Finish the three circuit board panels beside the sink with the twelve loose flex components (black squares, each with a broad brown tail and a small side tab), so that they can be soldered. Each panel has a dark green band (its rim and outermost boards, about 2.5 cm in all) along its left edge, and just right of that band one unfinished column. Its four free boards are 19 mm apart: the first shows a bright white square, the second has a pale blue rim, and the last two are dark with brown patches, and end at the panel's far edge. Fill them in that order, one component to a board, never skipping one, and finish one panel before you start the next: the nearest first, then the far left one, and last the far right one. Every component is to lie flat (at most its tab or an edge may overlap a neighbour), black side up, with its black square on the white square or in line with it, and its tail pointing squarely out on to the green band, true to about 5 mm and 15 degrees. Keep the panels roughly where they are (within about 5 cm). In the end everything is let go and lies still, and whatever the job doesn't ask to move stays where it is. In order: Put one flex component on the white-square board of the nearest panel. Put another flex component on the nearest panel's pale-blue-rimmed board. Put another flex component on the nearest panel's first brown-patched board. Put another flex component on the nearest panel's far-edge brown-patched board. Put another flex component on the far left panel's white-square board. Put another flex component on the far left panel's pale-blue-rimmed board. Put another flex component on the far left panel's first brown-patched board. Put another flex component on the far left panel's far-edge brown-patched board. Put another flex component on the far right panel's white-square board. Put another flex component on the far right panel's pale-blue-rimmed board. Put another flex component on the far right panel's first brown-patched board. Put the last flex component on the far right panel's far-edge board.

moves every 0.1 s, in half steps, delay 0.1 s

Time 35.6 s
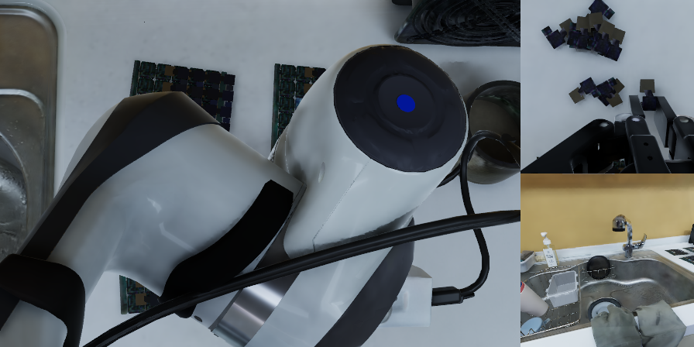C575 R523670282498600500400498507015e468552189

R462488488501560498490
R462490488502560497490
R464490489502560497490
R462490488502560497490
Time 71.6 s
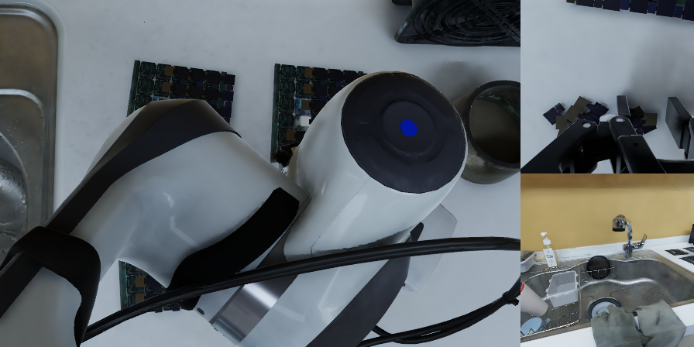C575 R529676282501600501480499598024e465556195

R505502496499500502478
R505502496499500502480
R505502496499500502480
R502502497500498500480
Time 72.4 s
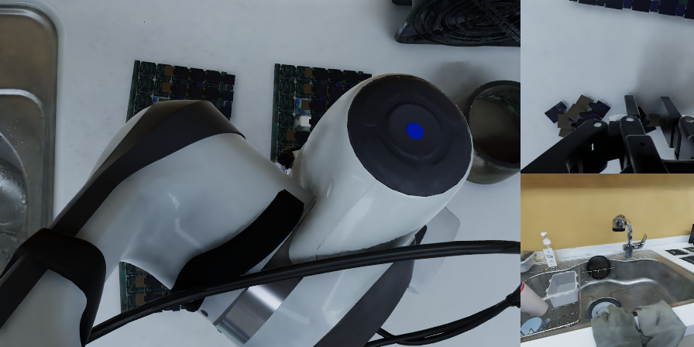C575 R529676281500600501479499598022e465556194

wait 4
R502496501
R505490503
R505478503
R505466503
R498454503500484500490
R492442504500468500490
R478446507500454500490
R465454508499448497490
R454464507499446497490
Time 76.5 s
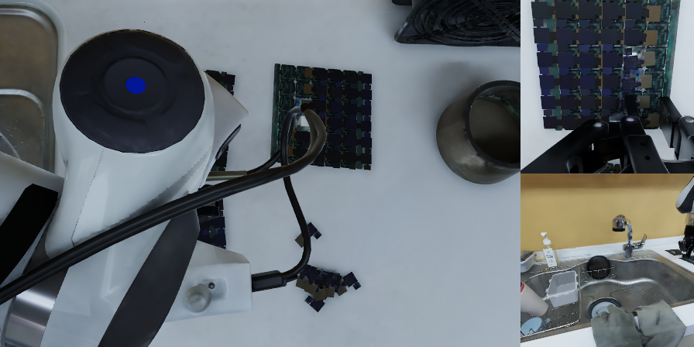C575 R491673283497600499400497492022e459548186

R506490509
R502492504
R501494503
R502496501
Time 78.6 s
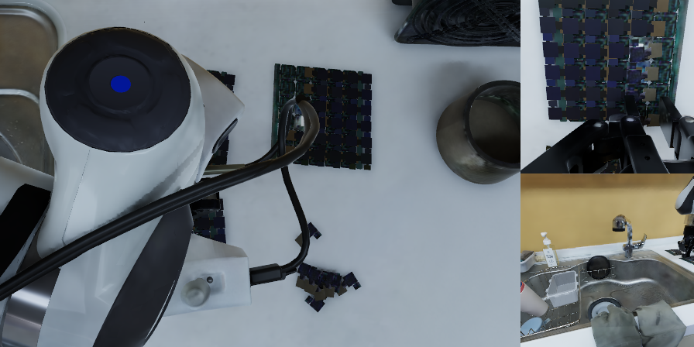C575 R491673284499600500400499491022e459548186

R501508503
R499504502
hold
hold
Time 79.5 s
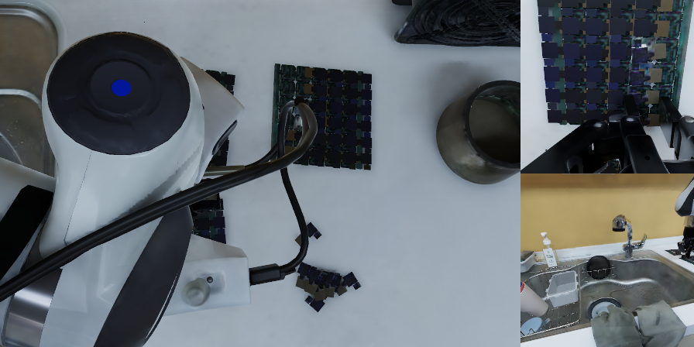C575 R491675284499600500400499491028e459548187

hold
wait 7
R498492499
R498486499
R499474497
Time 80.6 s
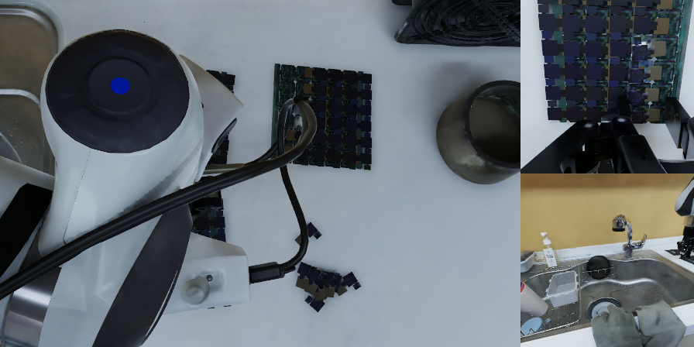C575 R491674285499600501400499491032e459548187

R501466496
R511460491499516502500
R522460486497532501500
R546470483496542502500
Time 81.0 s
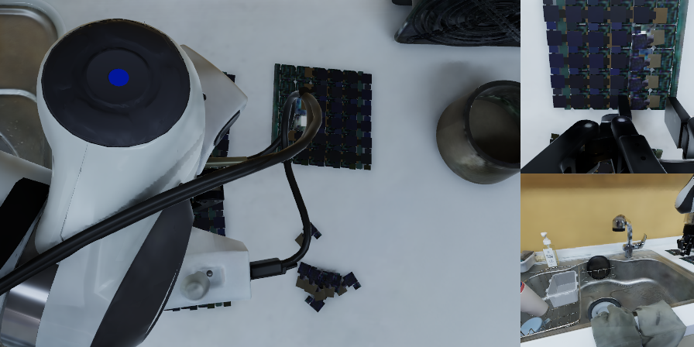C575 R493670286500600503400500497032e459548186

R566480482496548502500
R580490482496548502500
R589496484495550504500
R568502489495536504500
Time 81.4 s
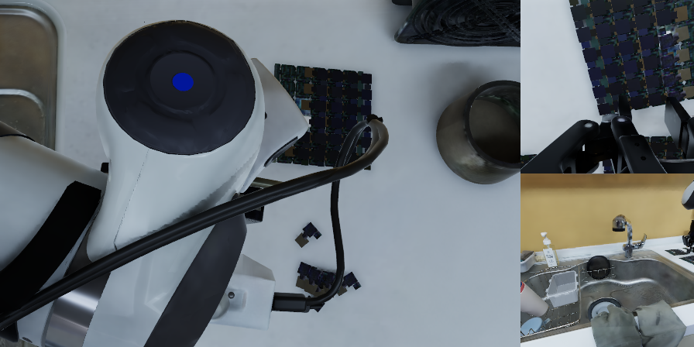C575 R504667284501600503402500521032e461547185

R571506493495536504500
R574508495497540505500
R560506498497534505500
R566506497497534505500
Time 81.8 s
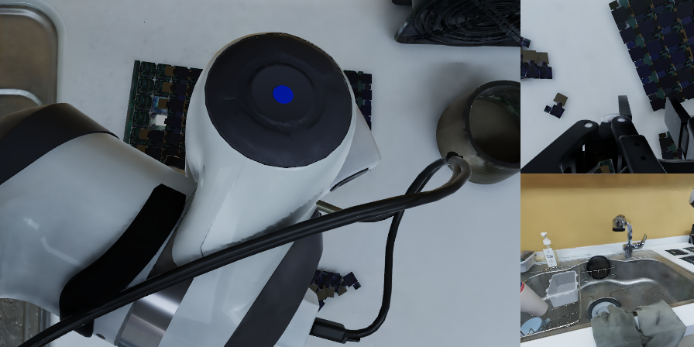C575 R515667284502600503408500539032e463549187

R566506497495534507500
R563506497495532507500
R558508496495532504500
R548510497495530504500
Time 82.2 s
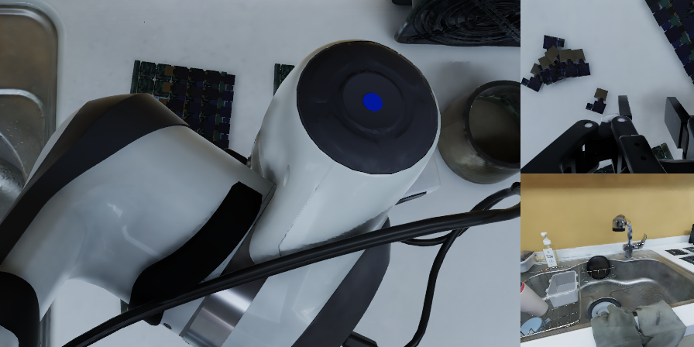C575 R525667283501600503415500553032e466551189

R538512497497526505500
R530512499497522505500
R524510497497518505500
R521512498497520505500
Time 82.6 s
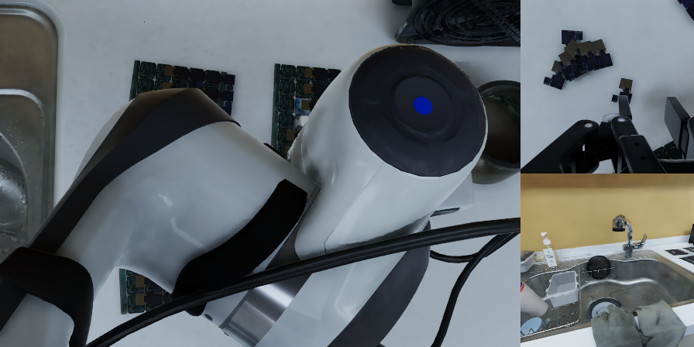C575 R530668283502600503422500563032e467553191

R518512495497524505500
R518514495497526505500
R518516495497526505500
R512512496497520505500
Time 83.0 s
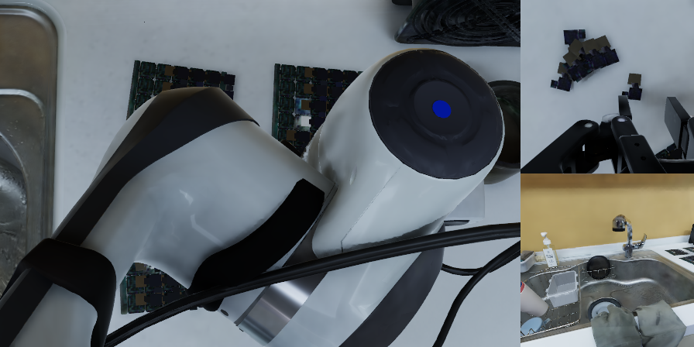C575 R532669283502600503430499571032e468554192

R508510496497512505500
R503506495497506505500
R503504495497504505500
R502504494497504505500
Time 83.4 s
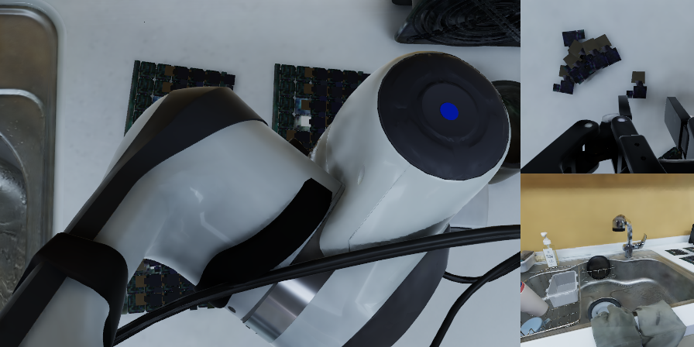C575 R533670284502600503433499574032e468555193

R502504494497502505500
R502504497
R501504498
R503502499
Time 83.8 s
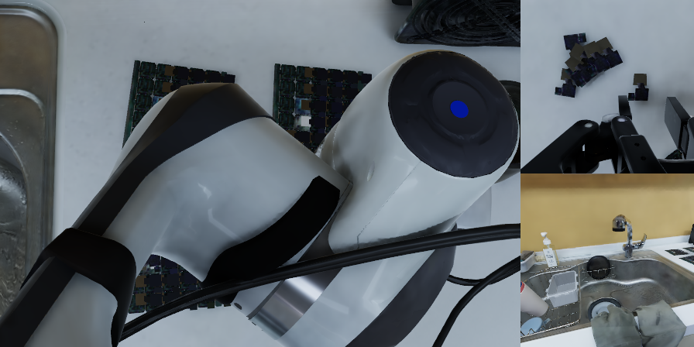C575 R533670283500600502434499575032e469556193

hold
hold
hold
hold
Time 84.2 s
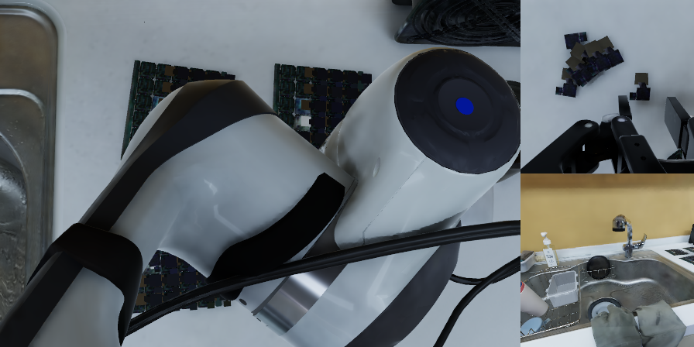C575 R534671283500600501434499575032e469556194

hold
R499508497500500500500
R499514494
R499518494
R499520494
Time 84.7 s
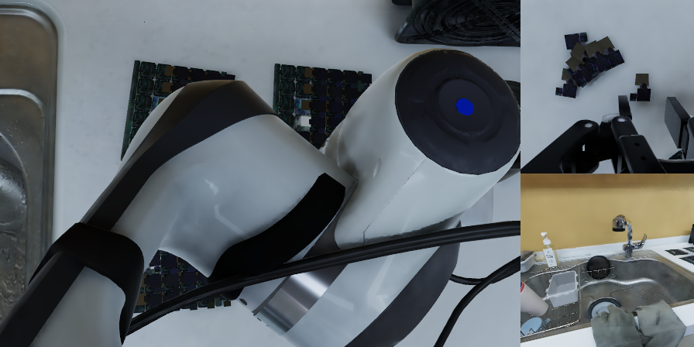C575 R534672283500600501434499575032e469557194

R499520497
R501518498
R500516500
R502514501
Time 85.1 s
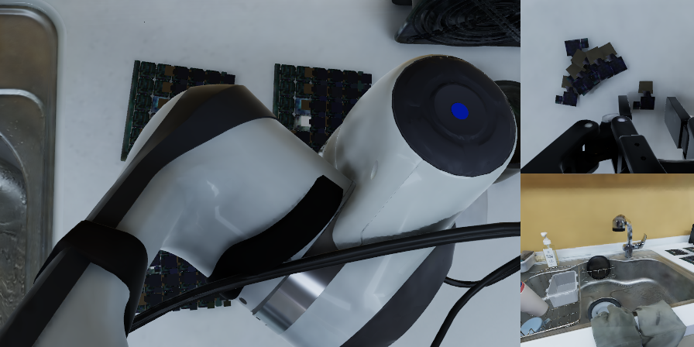C575 R533674282499600500434499575032e469557195

R502512504
R502510504
R502510504
R504508505
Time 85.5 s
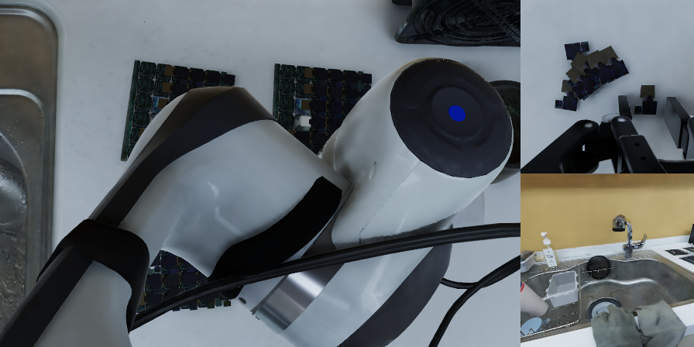C575 R533675282498600499434500575032e469558195

R504508505
R504506505
R504506505
R504506505
R504506505
R502506504
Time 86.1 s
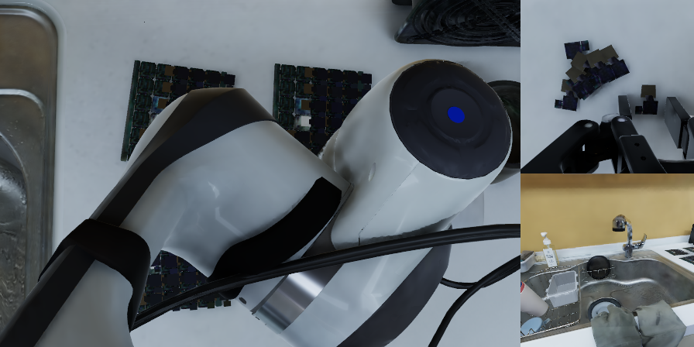C575 R534675282499600500434499575032e470558195

R499504502
hold
hold
R497500498
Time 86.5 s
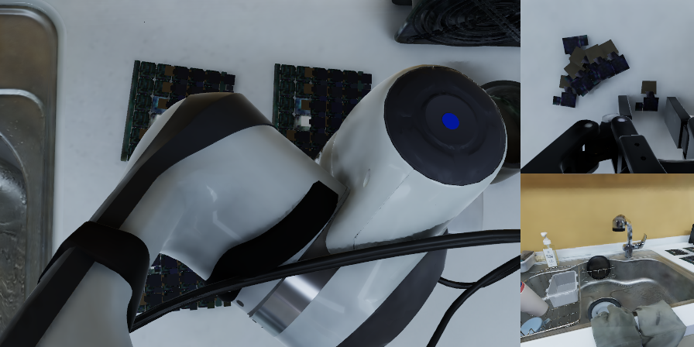C575 R534676283500600501434499575032e470558195

R495500497
R495500497
R495500497
R495500497
R495500497
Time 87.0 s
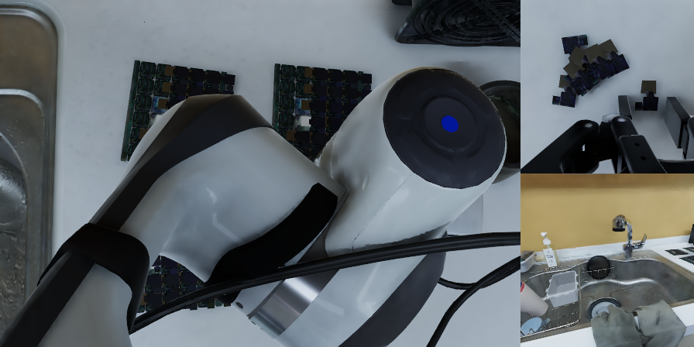C575 R534676283500600502434499575032e470558195

R495500497
R497500498
hold
hold
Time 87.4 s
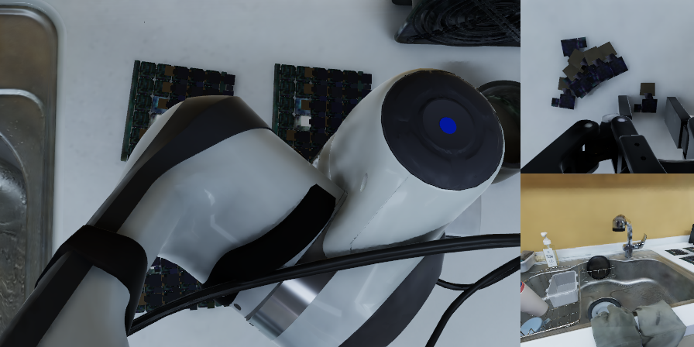C575 R534676283500600502434499575032e470558195

hold
R499500497497502501470
R499500497497502501470
R499500497497502501472
R498502499497502501482
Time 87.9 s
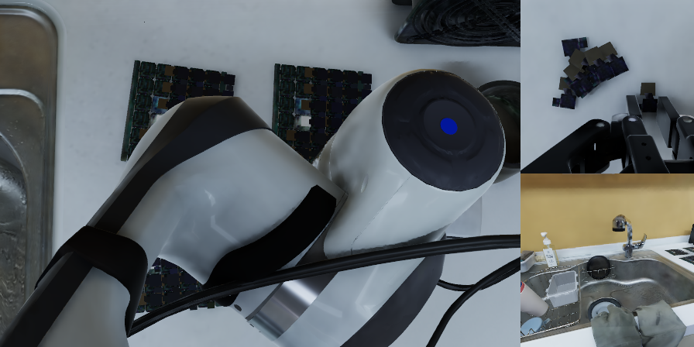C575 R534676282500600502434499575015e470558195

R498502499497502501486
R498502499497502501486
R498502499497502501486
hold
hold
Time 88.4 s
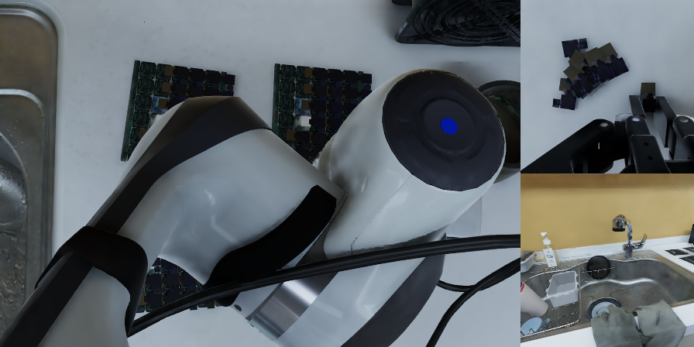C575 R533676282500600501435499576015e470557195

hold
hold
hold
R503502502
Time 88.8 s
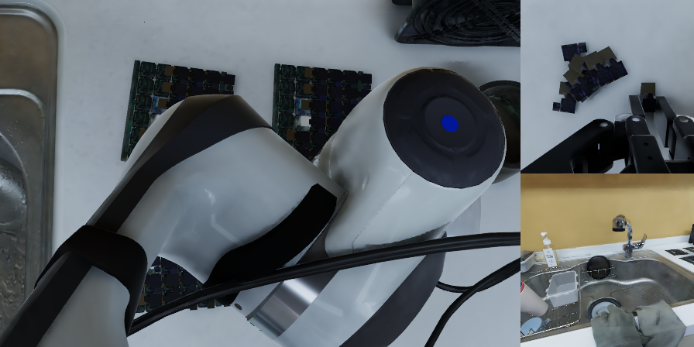C575 R533676282499600501435499576015e469558195

R503502502
R505502503
R505502503
R505502503
R505502503
R505502503
R505502503
R505502503
R506502502
R504502501
R504502501
R504496501
R504490501
R504478501
R504466501
R493454510501516498490
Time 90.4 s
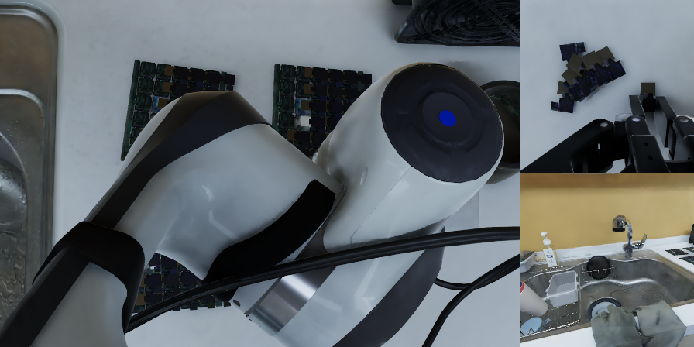C575 R533676282499600500435499576015e469558195

R480444518501530498490
R456448533503540499490
R436456541503542499490
R438464537503534499490
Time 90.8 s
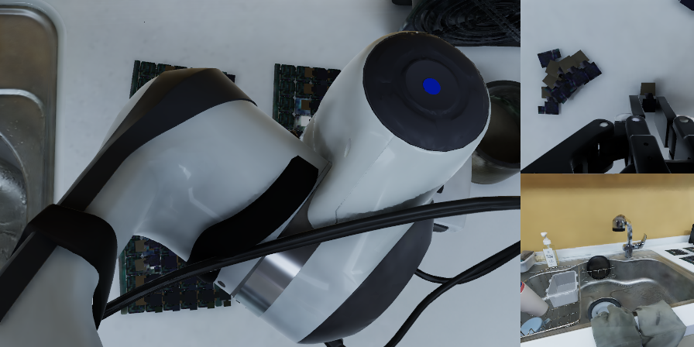C575 R528672287500600500449500586015e466558196

R435470538502532501490
R436472541502534501490
R435474545502534501490
R432476550502536501490
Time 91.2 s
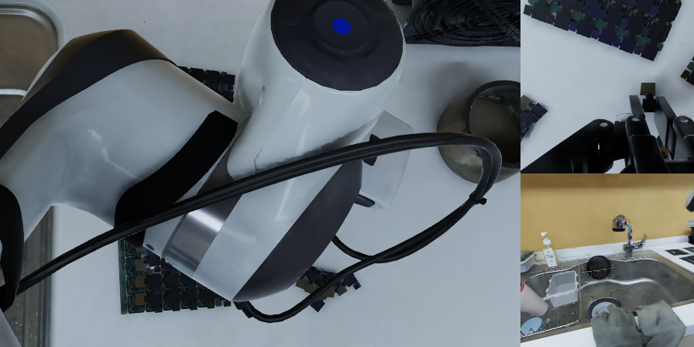C575 R516671294501600500464500593015e462558198

R431480554502536501490
R434482554502534501490
R456484540502526501490
R463484535503526502490
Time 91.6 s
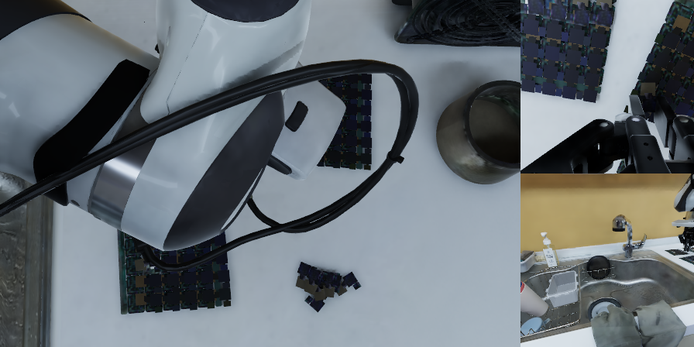C575 R505671301502600500479501598015e458560200

R470482530503526502490
R470482530503526502490
R471480528504524505490
R477480523504518505490
